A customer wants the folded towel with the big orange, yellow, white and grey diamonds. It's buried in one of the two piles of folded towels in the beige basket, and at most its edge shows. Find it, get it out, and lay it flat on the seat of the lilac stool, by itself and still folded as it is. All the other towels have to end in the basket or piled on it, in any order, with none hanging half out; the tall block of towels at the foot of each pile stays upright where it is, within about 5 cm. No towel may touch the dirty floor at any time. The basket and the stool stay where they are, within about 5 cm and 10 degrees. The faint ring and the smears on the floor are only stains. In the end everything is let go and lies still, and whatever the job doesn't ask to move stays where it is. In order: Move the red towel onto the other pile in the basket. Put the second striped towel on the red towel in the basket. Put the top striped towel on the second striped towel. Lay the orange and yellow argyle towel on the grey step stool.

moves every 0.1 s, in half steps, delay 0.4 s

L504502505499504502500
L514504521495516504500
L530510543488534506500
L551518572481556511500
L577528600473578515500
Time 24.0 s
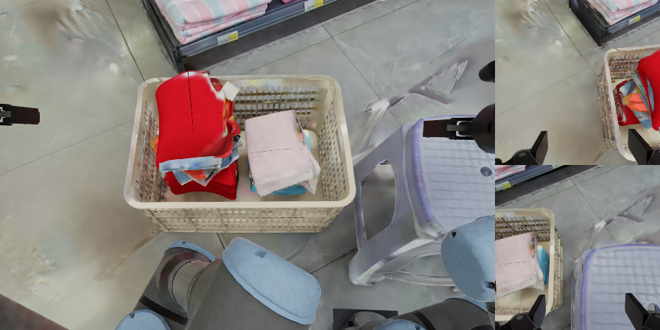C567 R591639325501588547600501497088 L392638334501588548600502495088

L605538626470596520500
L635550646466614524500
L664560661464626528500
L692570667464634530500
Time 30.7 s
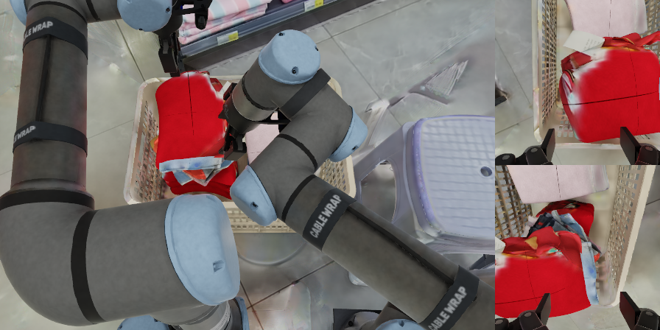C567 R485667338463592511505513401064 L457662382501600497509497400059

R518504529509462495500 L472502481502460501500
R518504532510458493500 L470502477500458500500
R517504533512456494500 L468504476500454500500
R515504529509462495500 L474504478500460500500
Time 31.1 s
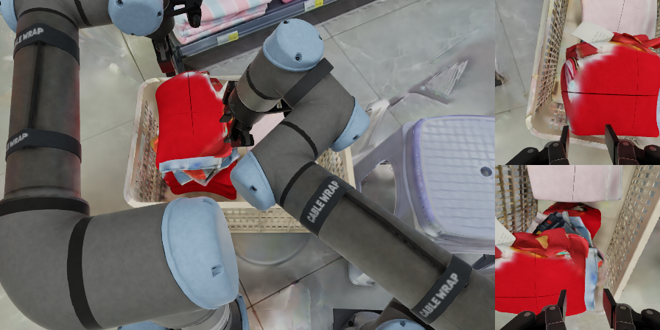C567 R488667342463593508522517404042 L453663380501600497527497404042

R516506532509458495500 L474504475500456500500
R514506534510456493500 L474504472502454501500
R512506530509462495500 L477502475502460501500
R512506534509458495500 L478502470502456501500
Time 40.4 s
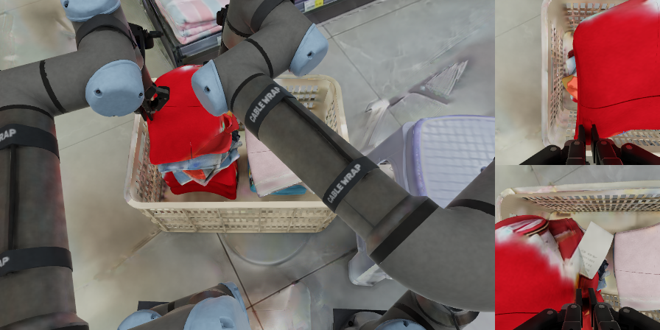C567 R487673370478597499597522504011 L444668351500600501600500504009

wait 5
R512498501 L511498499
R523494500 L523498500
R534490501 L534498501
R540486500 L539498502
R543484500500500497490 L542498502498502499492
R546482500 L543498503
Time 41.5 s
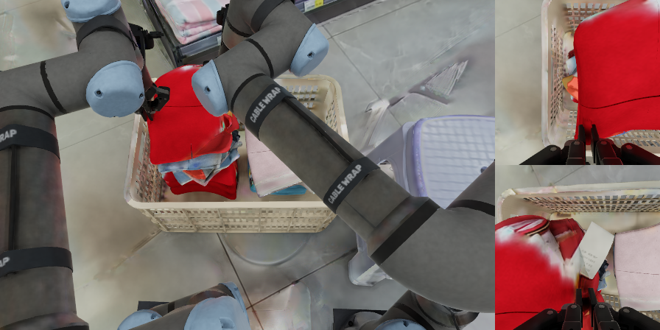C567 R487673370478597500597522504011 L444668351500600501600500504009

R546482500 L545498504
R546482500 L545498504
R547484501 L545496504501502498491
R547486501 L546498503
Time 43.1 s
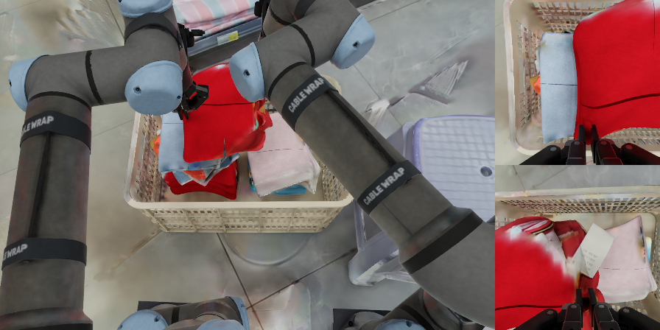C567 R508668371480598500598520503010 L465668352502600500600498503009

R550498501500502497490 L549498505
R548498499 L548498504
R548498499 L549498505
R550498501 L549498505
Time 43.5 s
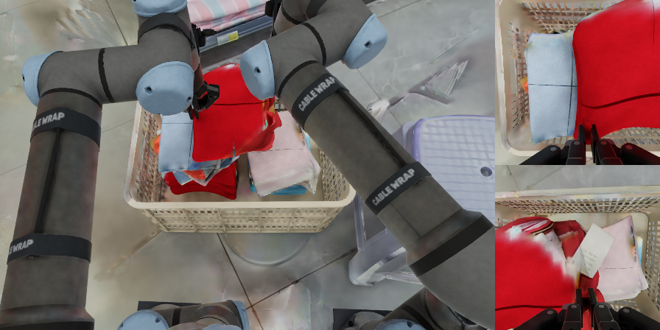C567 R514668371481598500598519502010 L471668352502600500600498502009

R551498499 L549498505
R548498499 L549498505500500497492
R548498499500500497490 L549498505
R548498499 L549498505
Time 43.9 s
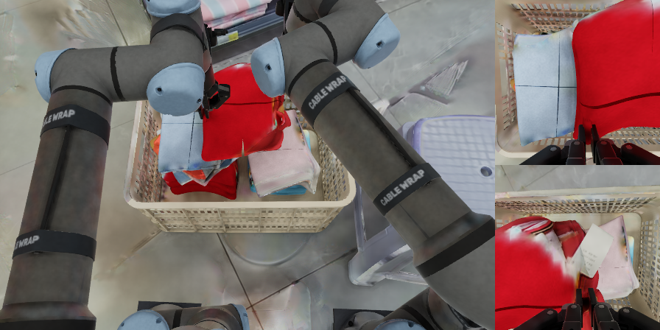C567 R520668371482598500598518502010 L476668352503600500600497502009

R551500499 L549498505
R548500499 L548498504501502498492
R550500498500502497490 L548498504
R550498498 L549496505
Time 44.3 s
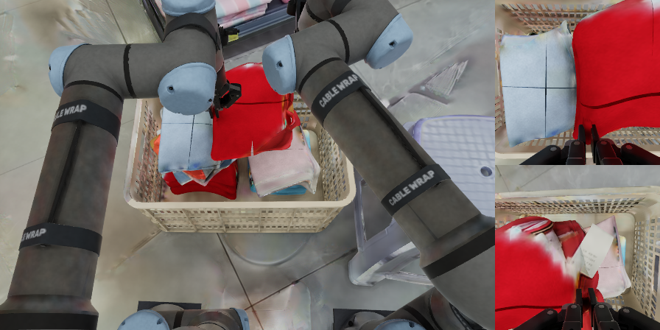C567 R526668371483598500598517502010 L482668353504600500600496502009

R551498499 L549496505500502497492
R548498499 L549498505
R548500499 L549500505
R548504499500500497490 L549502505
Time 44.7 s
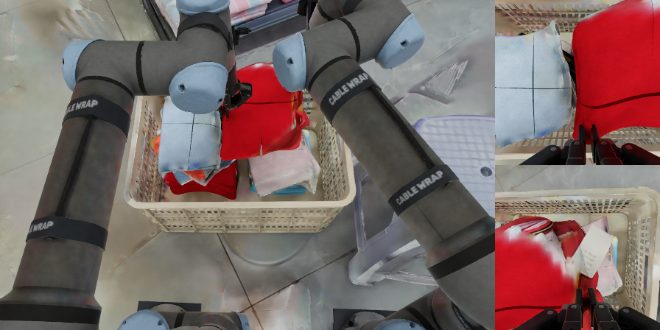C567 R531668371483599500599517502010 L488668353504600500600496501009

R548506499 L549504505
R547506498 L548506504501500498492
R543514500 L542514504
R538522499500502497490 L539520505502502497492
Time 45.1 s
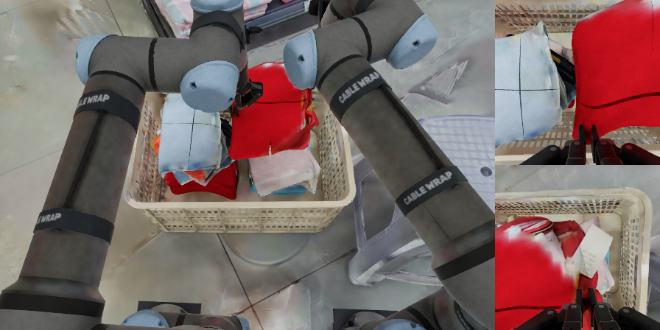C567 R537668371484599500599516501010 L493668353505600500600495500009

R536528500 L536528505
R531530499 L532532504
R527534498 L528536504
R521538499 L523540503
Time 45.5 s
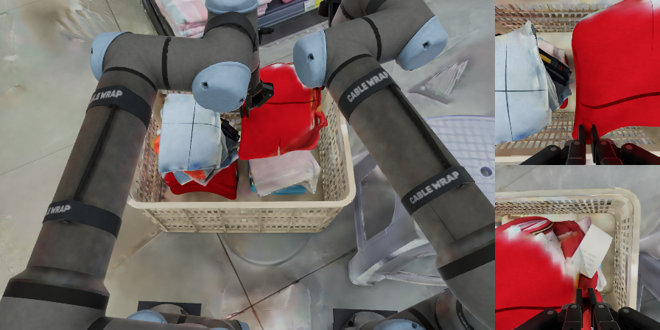C567 R543669371485599500599515501010 L499669353505600500600495500009

R517542498 L519542502
R514542498 L516542502
R511544499 L512544501
R508548499 L509546502
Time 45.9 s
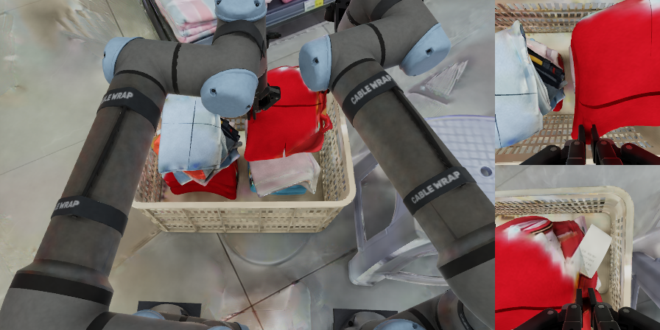C567 R546673371486599500599514500010 L502673354506600500600494499009

R507550500 L509548502
R506548499 L506546502
R503550500 L506548502
R503550500 L504548501
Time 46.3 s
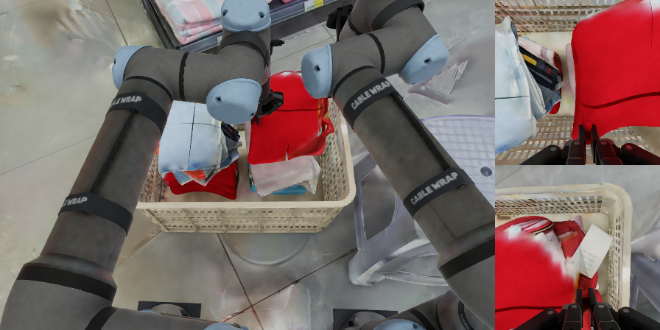C567 R548678371486599500599514500010 L504678354506600500600494499009

R501550498 L503548502
R501548498 L502546501
R501548498 L502546501
R500550500 L502548501
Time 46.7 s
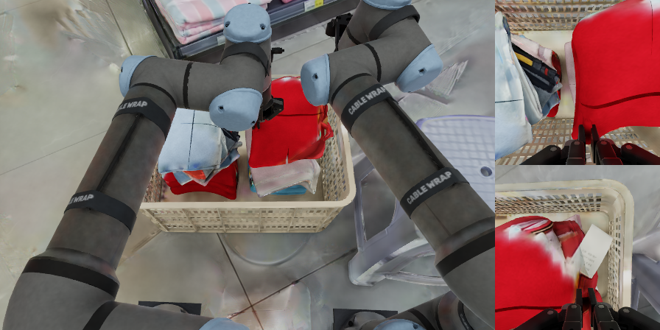C567 R548684371486599500599514500010 L504684354506600500600494499009

R500550500 L502548501
R500550500 L502546501
R500550500 L502548501
R501550498 L502548501
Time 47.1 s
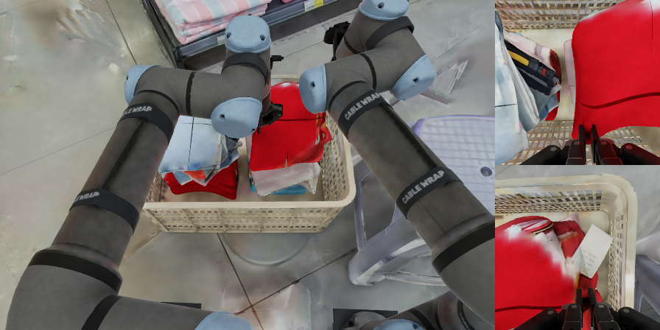C567 R548689371486599500599514500010 L504690354506600500600494499009

R501550498 L502548501
R501548498 L502546501
R500548500 L502546501
R500550500 L503548502
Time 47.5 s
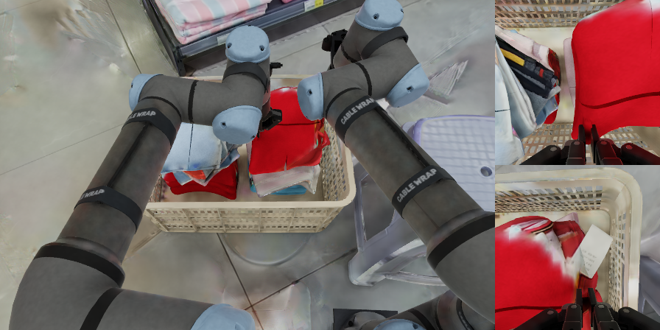C567 R548695371486599500599514500010 L504696354506600500600494499009

R500550500 L503548502
R500550500 L502548501
R501550498 L502548501
R501550498 L502548501
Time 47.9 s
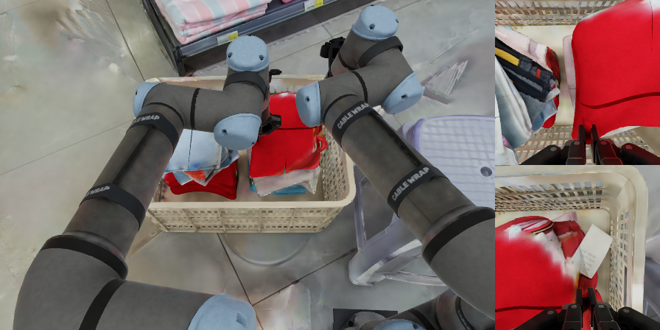C567 R548701371486599500599514500010 L504701354506600500600494499009

R501550498 L502548501
R501546498 L502544501
R501542498 L502540501
R500538500 L502536501
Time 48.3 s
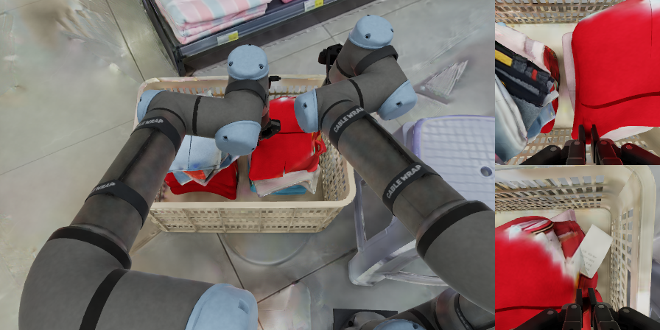C567 R548706371486599500599514500010 L504706354506600500600494499009

R500528500 L502526501
R500520500 L502518501
R498514499497500500514 L503510500498500499514
R498510499497500500512 L503506500498500499513
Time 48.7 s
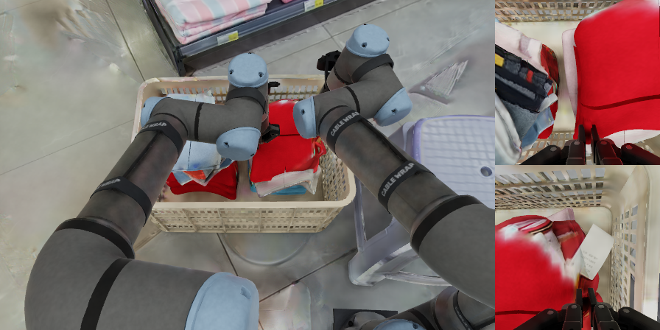C567 R548712371486599500599514500010 L504712354506600500600494499009

R498506499497500500512 L503504500498500499513
R497506498499500502512 L503502500498500499513
R498504496499500502510 L502502501500500500505
R498504496
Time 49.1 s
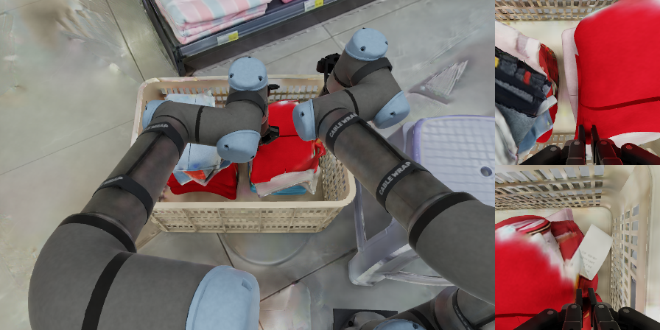C567 R549714371486599500599514500010 L504714354506600500600494499009

R498504496
R498502496
R498502496
R498502496
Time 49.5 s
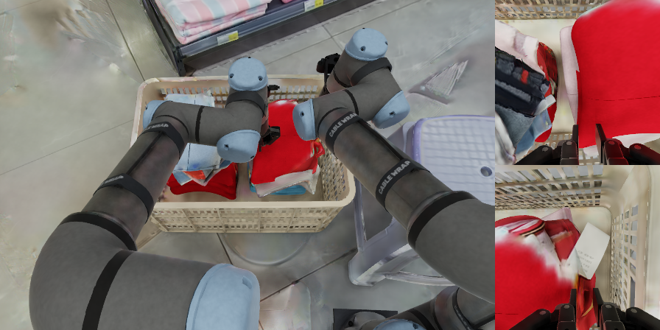C567 R549714372486599500599514500022 L504715354506600500600494499022

R498502496
R497502498
R497502498
R497490498 L498486499
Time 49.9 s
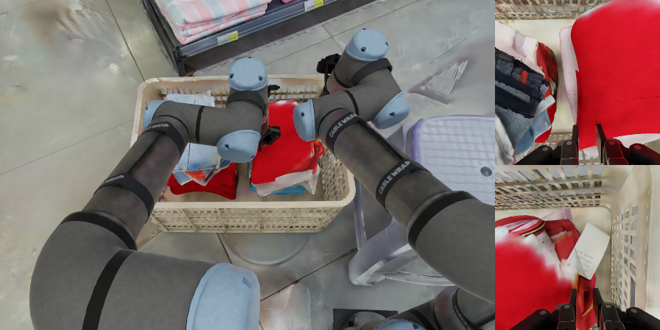C567 R549714372486599500599514500022 L504715354506600500600494499022

R498478496 L498474499
R498466496 L500464497
R497464498 L500464497
R497458500500500500520 L500460497500500500520
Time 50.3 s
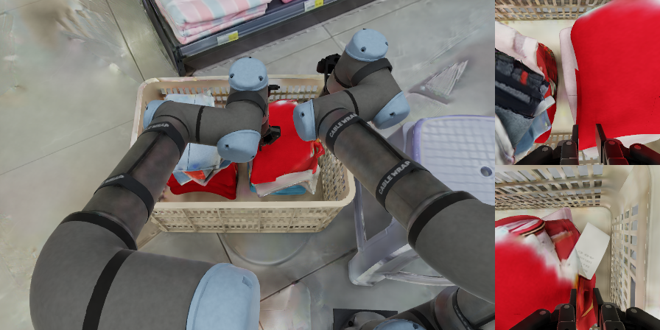C567 R549714372486599500599514500022 L504714354506600500600494499022

R497456500500500500520 L500458497500500500520
R497452500500500500520 L498456499500500500520
R498458499500500500520 L498460499500500500520
R498456499500500500511 L498460499498500499507
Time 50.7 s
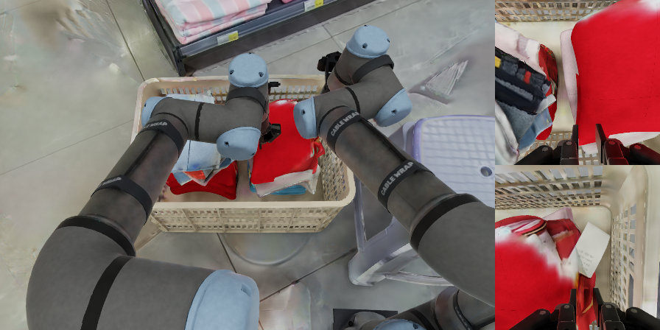C567 R549711371486599500599514500022 L505711354506600500600494499022

R498456499 L498458499
R498454499 L500454497
R498458499 L500460497
R498456499 L500458497
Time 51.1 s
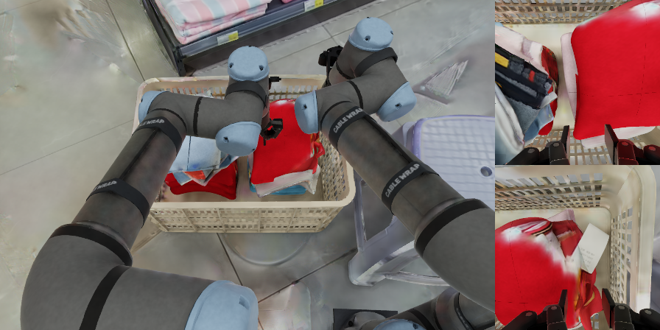C567 R549706371486599500599514500042 L505706354506600500600494499042

R498456499 L500458497
R498452499 L498454499
R498458499 L498460499
R499456502 L498458499
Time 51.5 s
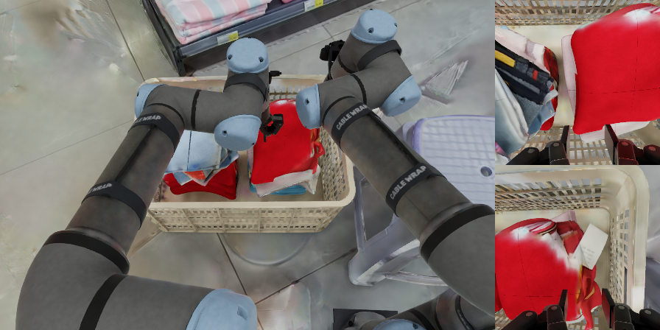C567 R548701371486599500599514500042 L505701354507600500600493499042

R499456502 L498458499
R500452500 L500454497
R498458499 L500460497
R498468499 L500472497
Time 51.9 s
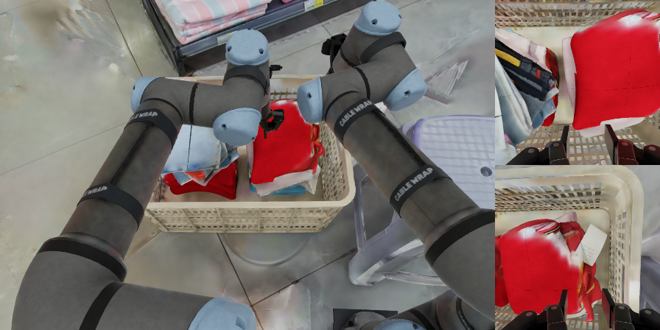C567 R548696371486599500599514500042 L505696354507600500600493499043

R498480499 L500482497
R498488499 L500490497
R498492499 L500494497
R498494499
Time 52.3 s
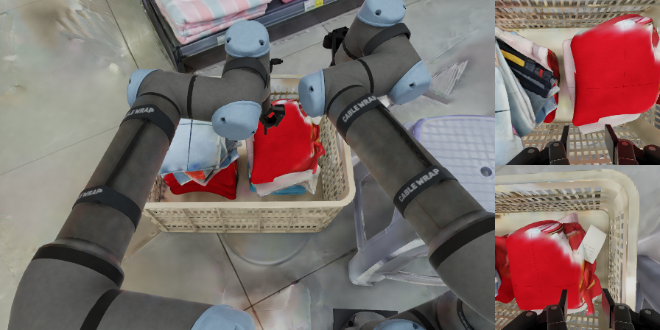C567 R548691371486599500599514500042 L504691354507600500600493499043

R498496499
hold
hold
hold
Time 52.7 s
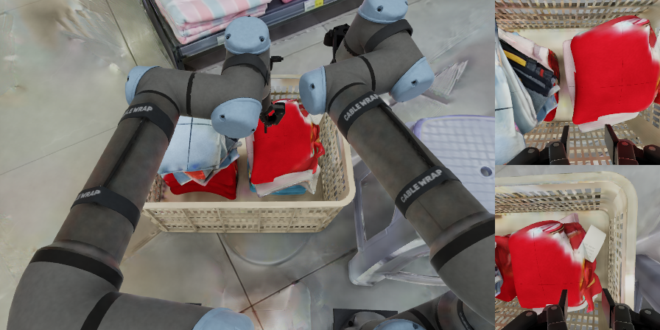C567 R548690371486599500599514500042 L504689354507600500600493499043

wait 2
L485498503
L444492510500498497500
L387480516498496496500
L324468516497494490500
L271458509497494488500
L240450494498492483500
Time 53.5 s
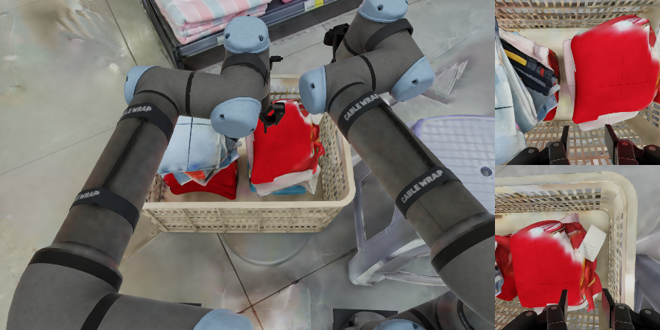C567 R548689371486599500599514500042 L503689354507600500600493499043

L292460489498494486500
L293460474501494486500
L307462463504494485500
L320464458504494485500
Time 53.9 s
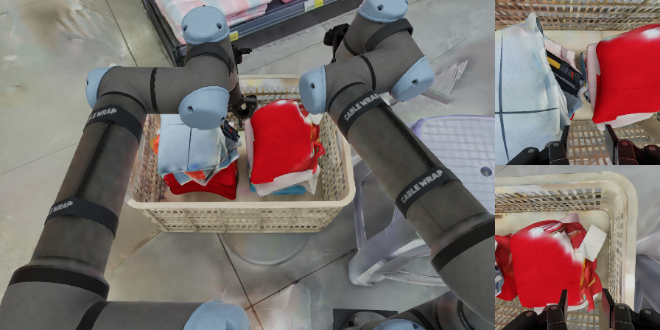C567 R548689371486599500599514500042 L481685356511599499599489502043

L355470459504494488500
L402480470503496492500
L443488479
L471496488
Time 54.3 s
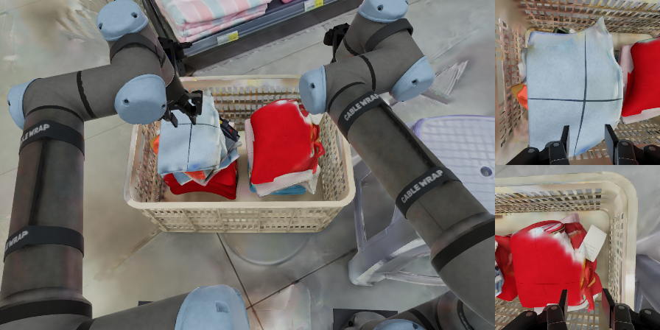C567 R548689371486599500599514500042 L456680353517599500598483504043

L488498493
L495500496
hold
hold
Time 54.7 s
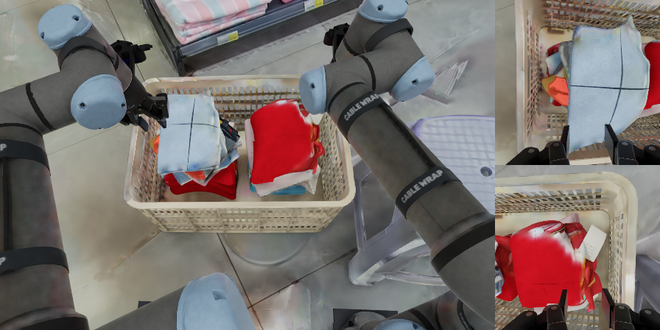C567 R548689371486599500599514500042 L444677350520598502598480506043

R465496509
R375486522500496503500
R256472529500494507500
R271474526500494507500
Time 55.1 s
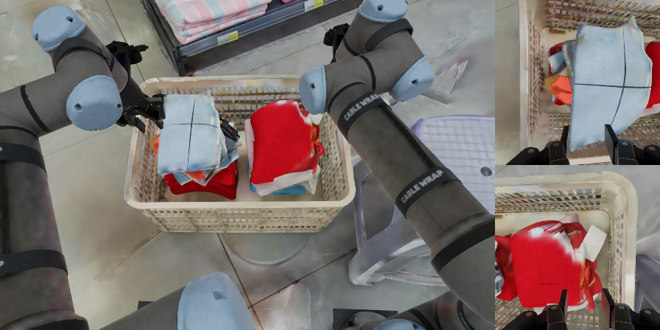C567 R548689371486599500599514500042 L444677350520598502598480506043

R195468510500492510500
R265476501500494507500
R231476482500494510500
R301482480500494507500
R317484475500496507500
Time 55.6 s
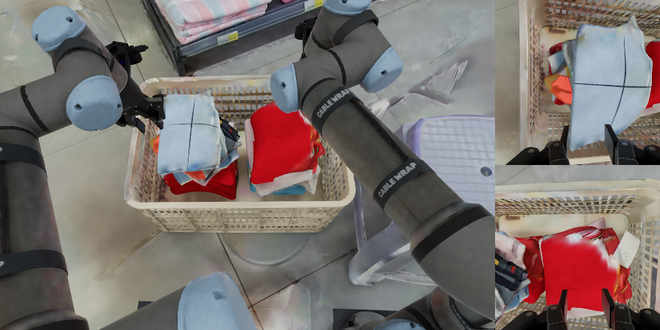C567 R524687375483599500599517502042 L444677349520598502598479506043

R376488481
R420492486
R453496492
R475498496
